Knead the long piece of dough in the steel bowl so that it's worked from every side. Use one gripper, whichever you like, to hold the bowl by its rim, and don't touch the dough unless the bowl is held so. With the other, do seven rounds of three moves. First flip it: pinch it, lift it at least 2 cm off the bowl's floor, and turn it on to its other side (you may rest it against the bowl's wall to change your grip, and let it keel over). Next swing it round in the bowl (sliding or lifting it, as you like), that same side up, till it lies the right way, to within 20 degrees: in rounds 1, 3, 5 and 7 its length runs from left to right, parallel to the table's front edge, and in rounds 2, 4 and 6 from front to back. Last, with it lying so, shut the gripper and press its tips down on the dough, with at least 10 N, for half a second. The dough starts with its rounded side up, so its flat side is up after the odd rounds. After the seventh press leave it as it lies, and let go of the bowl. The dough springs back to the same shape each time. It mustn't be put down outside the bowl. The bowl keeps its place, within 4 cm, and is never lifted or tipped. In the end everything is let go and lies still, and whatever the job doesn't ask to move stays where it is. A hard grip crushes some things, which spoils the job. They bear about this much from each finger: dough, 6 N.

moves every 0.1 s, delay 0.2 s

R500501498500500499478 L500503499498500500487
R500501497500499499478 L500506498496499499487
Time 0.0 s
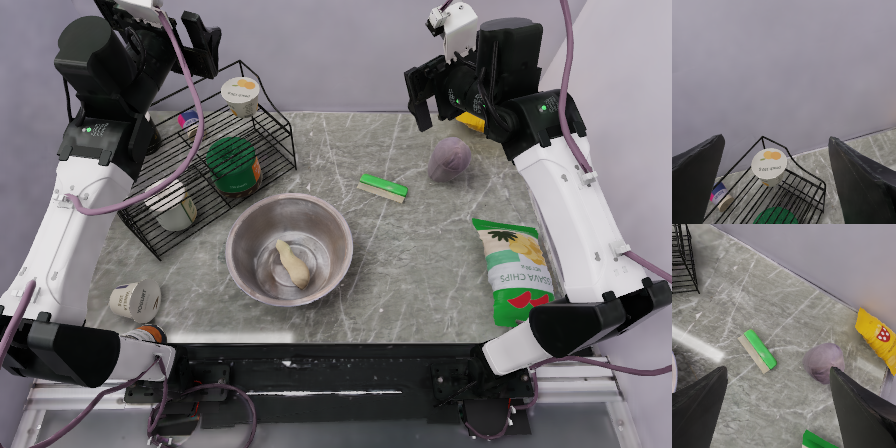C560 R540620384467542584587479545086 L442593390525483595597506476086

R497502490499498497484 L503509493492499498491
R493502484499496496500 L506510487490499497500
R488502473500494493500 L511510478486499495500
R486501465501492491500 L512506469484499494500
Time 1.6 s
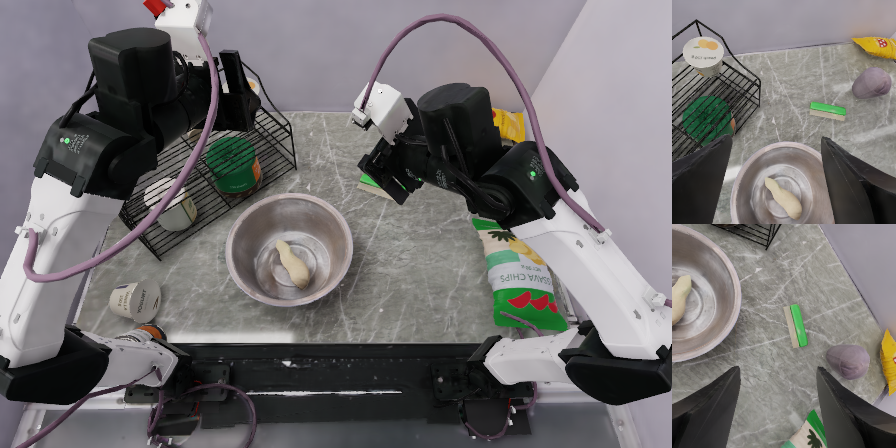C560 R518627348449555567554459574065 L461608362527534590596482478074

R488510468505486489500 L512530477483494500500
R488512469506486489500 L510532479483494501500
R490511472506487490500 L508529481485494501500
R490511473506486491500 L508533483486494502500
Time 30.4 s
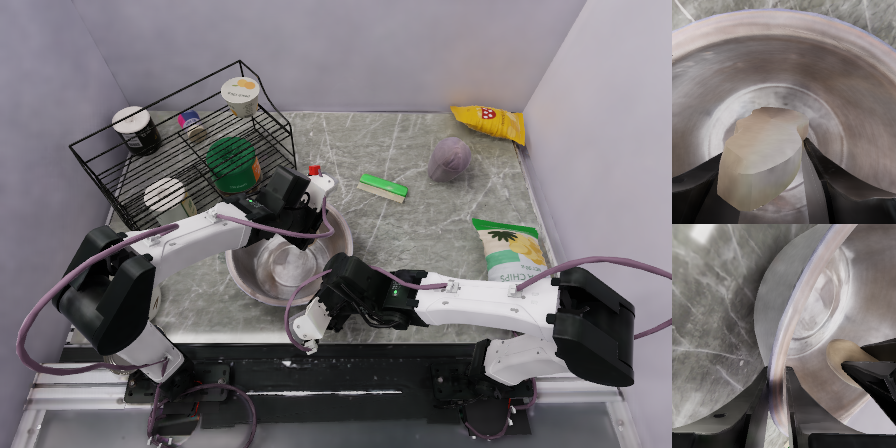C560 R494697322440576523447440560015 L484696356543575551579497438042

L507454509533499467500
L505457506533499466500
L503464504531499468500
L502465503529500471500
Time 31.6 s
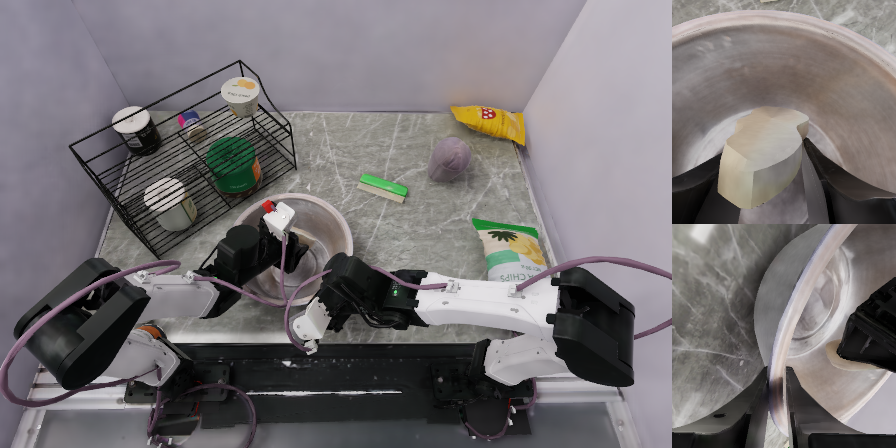C560 R494697322440576523447440560015 L480697352561532572578490439042

L500489499505501494500
L500488500505501494500
L501485501506501493500
L502483502506501493500
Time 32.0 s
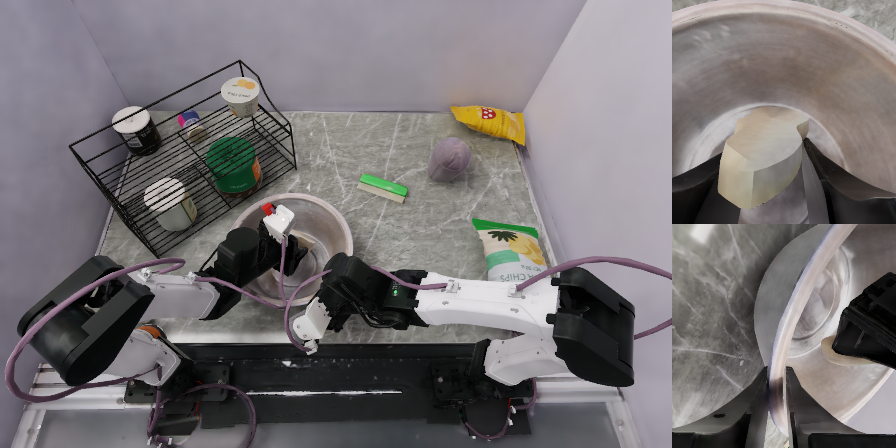C560 R494697322440576523447440560015 L480700351561534572578489439042

L502483502507501493500
L503481503507501493500
L503481503507501493500
L502481503507501493500
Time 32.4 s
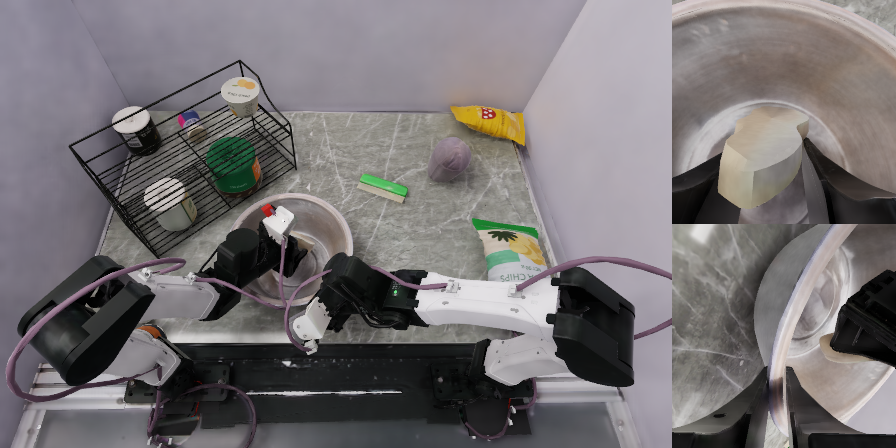C560 R494697322440576523447440560015 L480700351561534572578489439042

L503481503507500493500
L503482504507500494500
L504482504506500494500
L503485504505500496500
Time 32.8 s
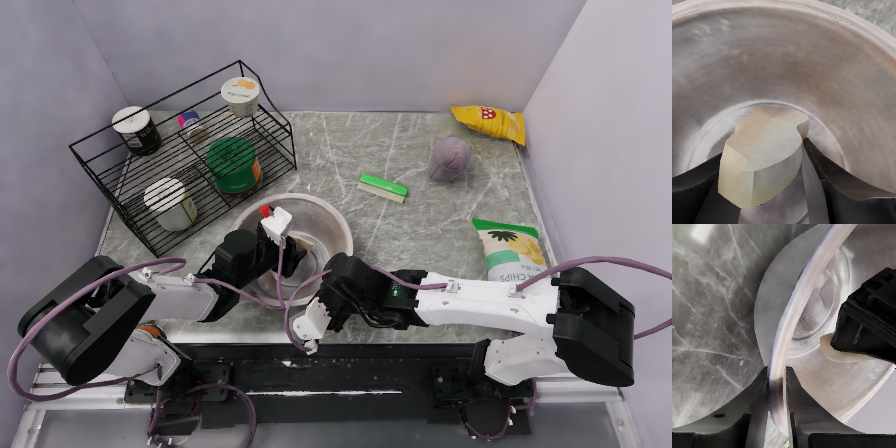C560 R494697322440576523447440560015 L479699351562532572578488439042

L502490502503500497500
L500494501
L500496501
hold
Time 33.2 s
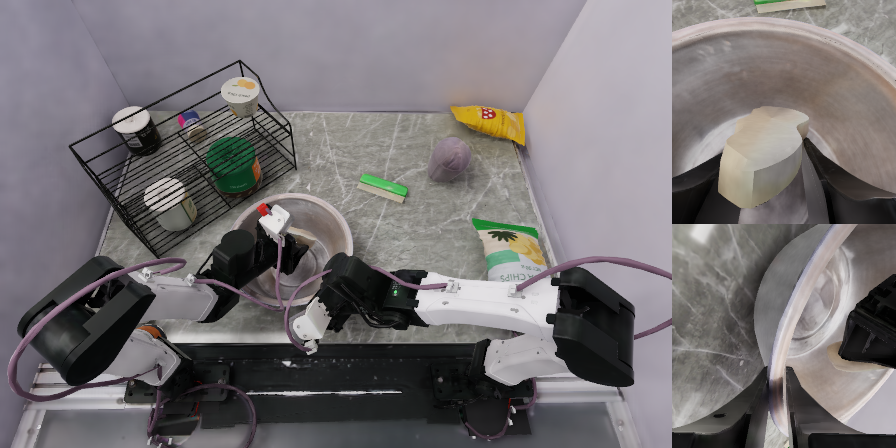C560 R494697322440576523447440560015 L480696352563526573577488438042

hold
L499502500
L499502500
L499502500
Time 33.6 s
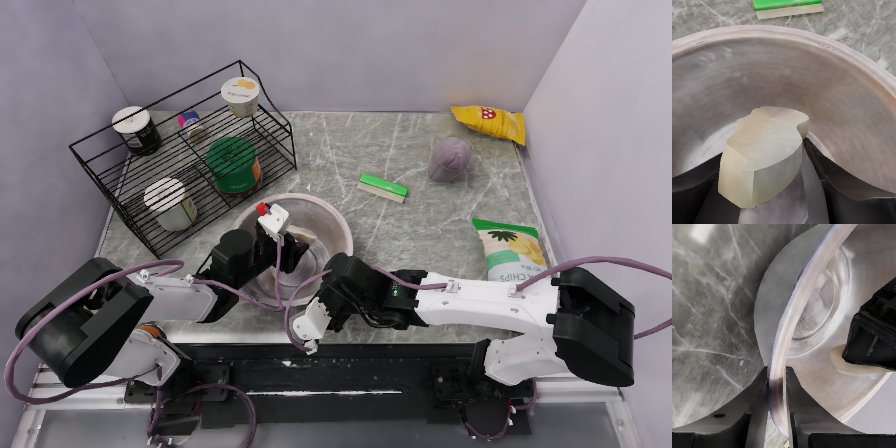C560 R494697322440576523447440560015 L480695352563525573577488438042

L500502500
L500502499
L500502499
L500502499
L500502499
L501500501501500500500
L501497502502500499500
L502501503503500499500
L503505504503500498500
L504513505
L503521503501500500500
L502522501499500501500
L501517501499500501500
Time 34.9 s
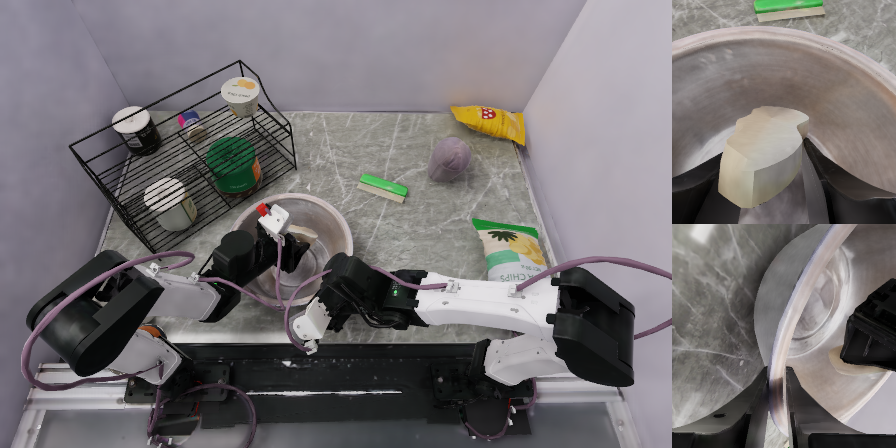C560 R494697322440576523447440560015 L481699353563525574577488438042

L501508501501500500519
L501505501501500500519
L501503501501500500515
L500508499
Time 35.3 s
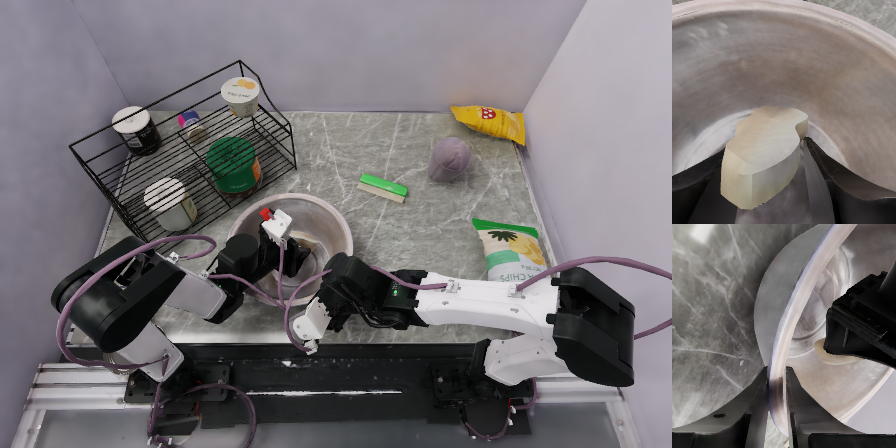C560 R494697322440576523447440560015 L481701353563525574577488438059

L499510498
L499511498498500502500
L499511498498500502500
L497512495497500503500
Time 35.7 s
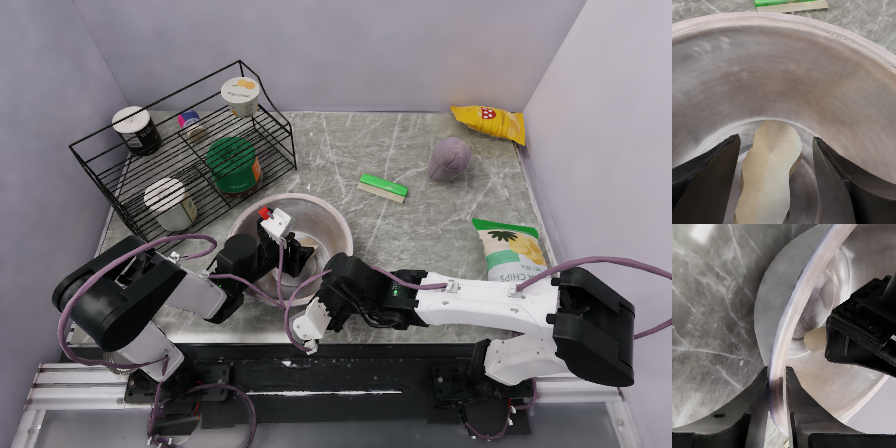C560 R494697322440576523447440560015 L481700353563523574577488438061

L495513493496500504500
L492515489494501506500
L490516487492501507500
L487515484489501511513
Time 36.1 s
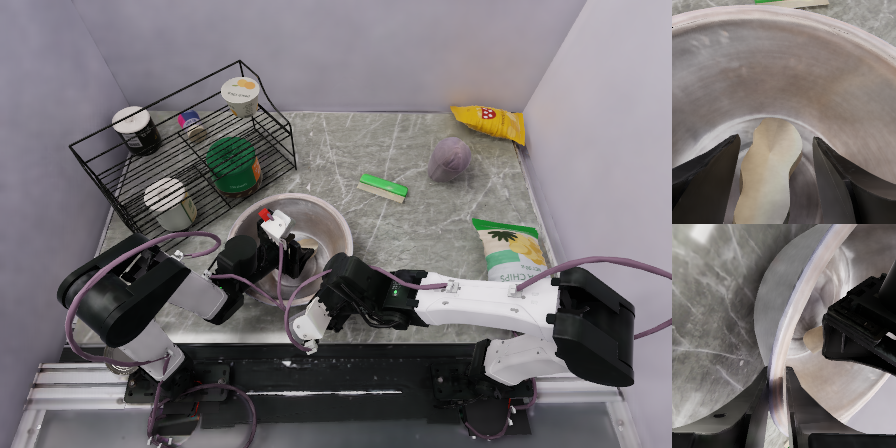C560 R494697322440576523447440560015 L481702353563524574577488438061

L485513482487501513513
L486509483485501516509
L486509485483501518500
L488509489481502521500
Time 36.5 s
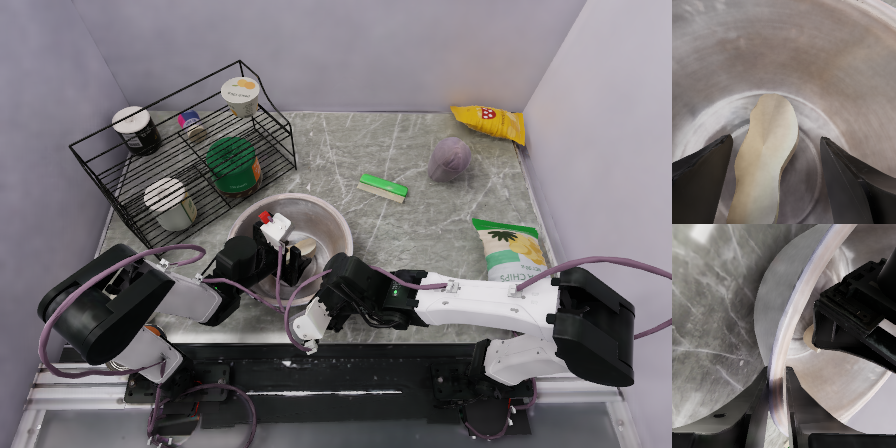C560 R494697322440576523447440560015 L478704348561536571578488439073

L489507490480502523500
L489507489479502525500
L488505488478502526500
L489503488479502525500
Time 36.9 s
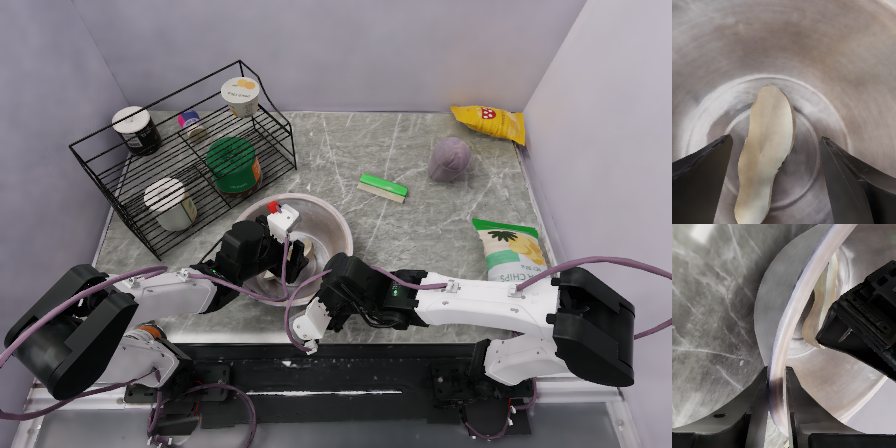C560 R494697322440576523447440560015 L477703349555554563579490439073

L490503488480503524500
L490507488482503522500
L490508487484502520500
L492505489488502515500
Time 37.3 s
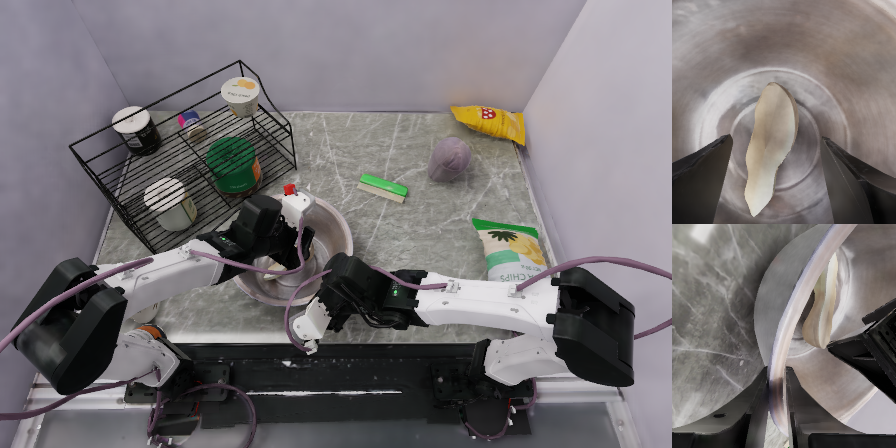C560 R494697322440576523447440560015 L478700350546571553579495439073

L495500493492502511500
L495499494495502508500
L495500494497502507500
L495500494498502506500
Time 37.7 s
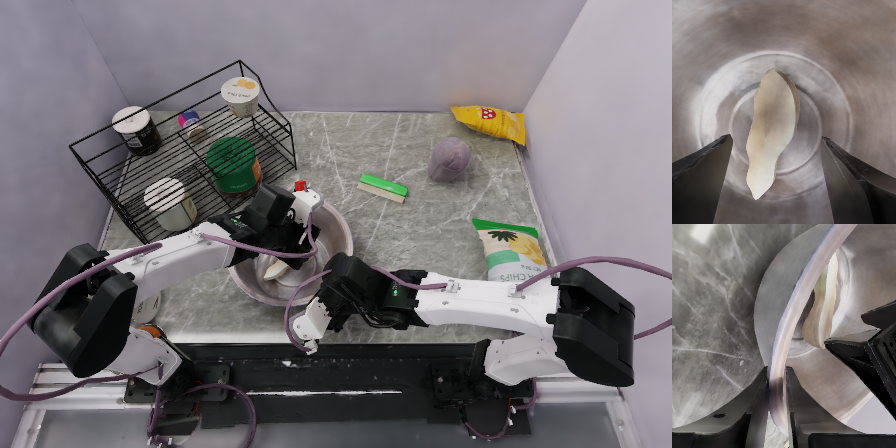C560 R494697322440576523447440560015 L478700349539579547579496439073

L496499495498502505500
L497499496499502504500
L497498497499501504500
L498498498499501503500
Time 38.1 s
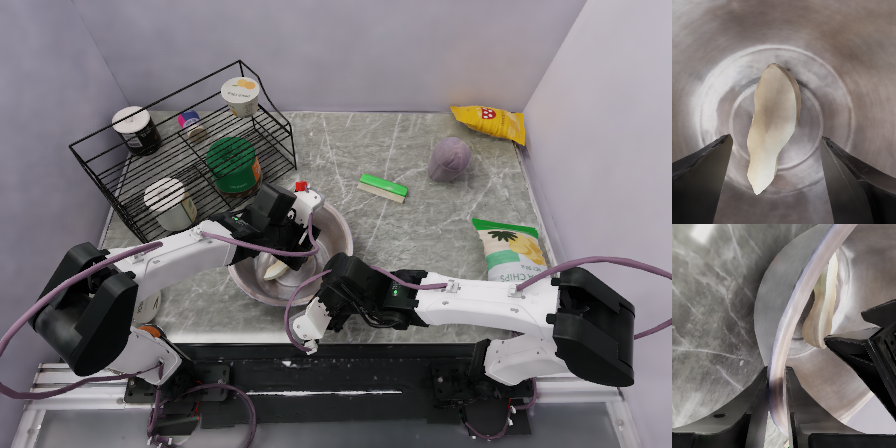C560 R494697322440576523447440560015 L477701349538581545579497439073

L499499498
hold
L499501499
hold
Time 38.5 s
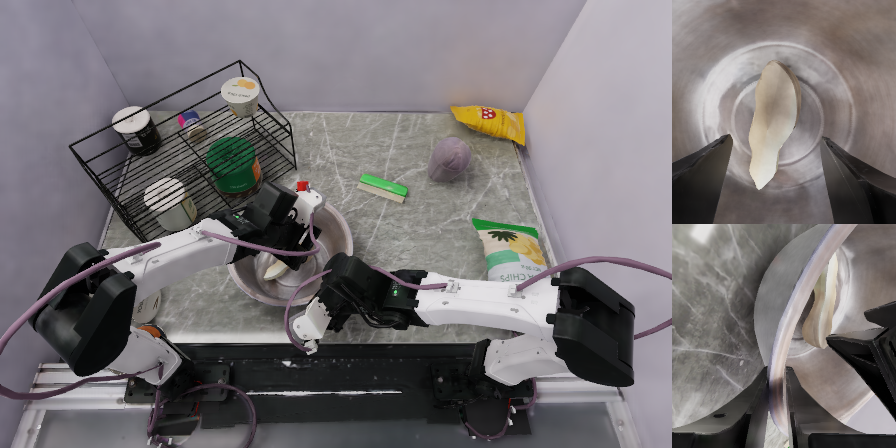C560 R494697322440576523447440560015 L477700348536582545579499438073

hold
hold
hold
L501500500500502500500
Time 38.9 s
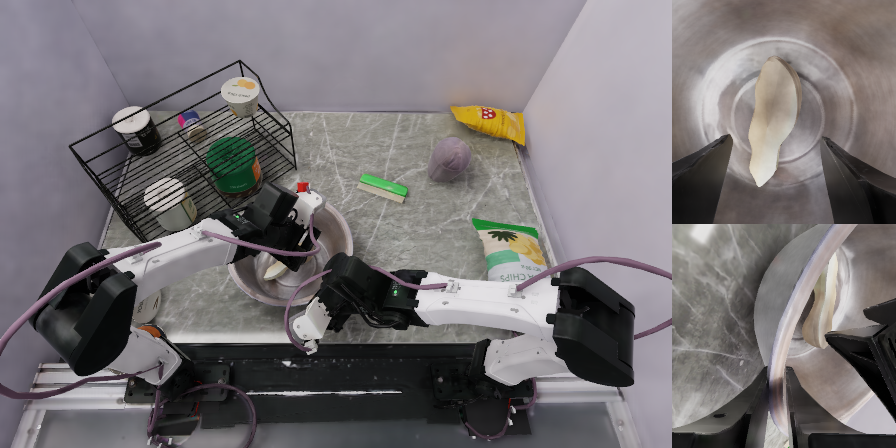C560 R494697322440576523447440560015 L476700348536582544578499438073

L501501500500503500500
L502503500499506501500
L503505501498508502500
L504507502497510502500
L505510502496512502500
L504514501496512502500
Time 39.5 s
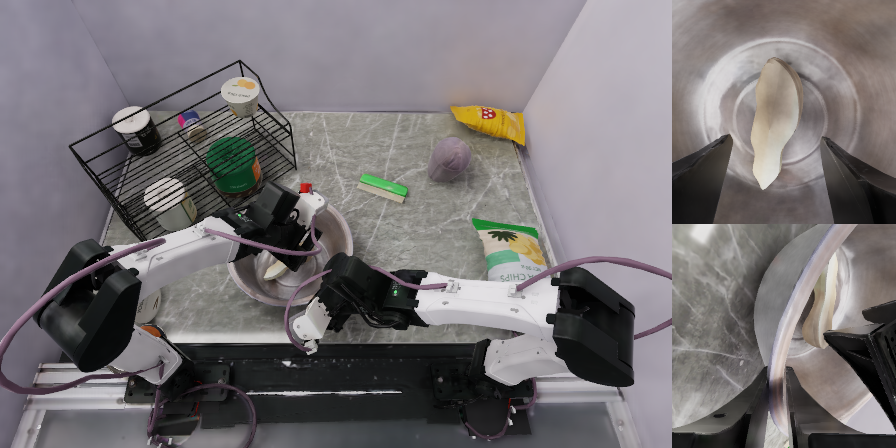C560 R494697322440576523447440560015 L477702349536583542575501434073

L503516502496512502500
L502519503496510501500
L502520505497508500500
L502519504498505499495
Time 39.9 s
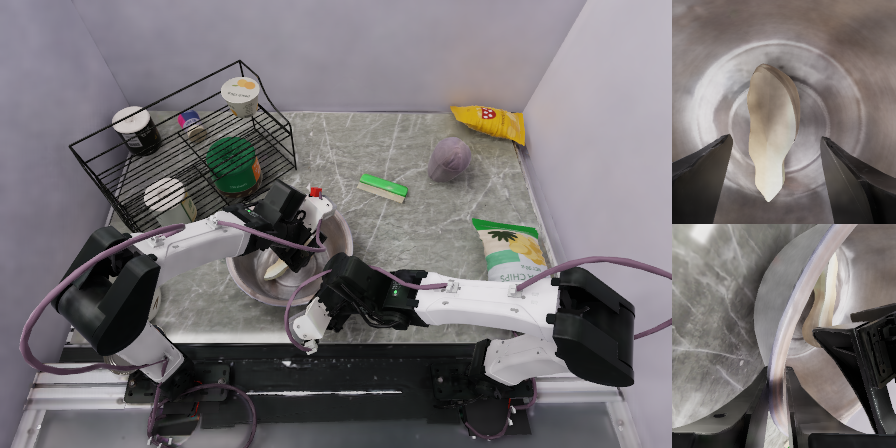C560 R494697322440576523447440560015 L478707349536586535567502426073

L502516505500503498495
L502514504500501497495
L501514502500500497495
L498515498499500498495
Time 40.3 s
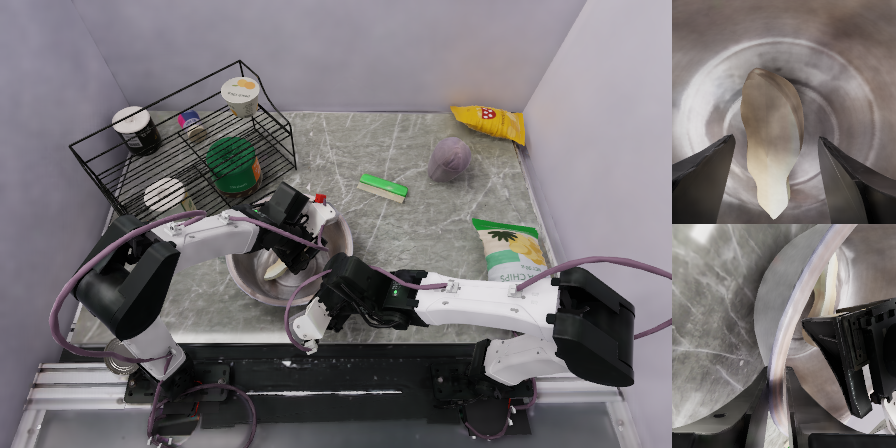C560 R494697322440576523447440560015 L479712350536588532564502423069

L496514496498500498495
L496511495498500498495
L497508496498500498495
L497507497498500498495
